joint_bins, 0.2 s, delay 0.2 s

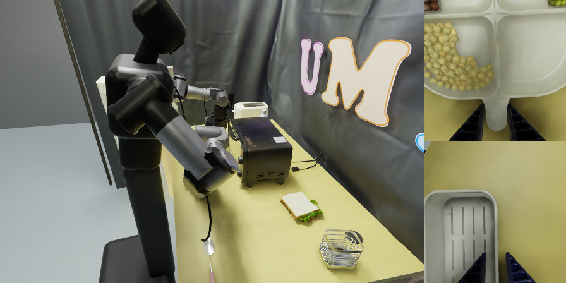R joints -44 -36 67 -117 -52 76 -120, 191 2 47, -14 35 -93, 93 37 0, 22. L joints -43 49 -33 -63 58 81 -47, 404 369 25, -6 9 -99, 84 55 0, 26. Camera 14 -826 728, 24 83 -50, 96 -28 -1

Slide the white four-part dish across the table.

129 130 129 131 129 127 127 47 128 128 128 128 128 128 128 0
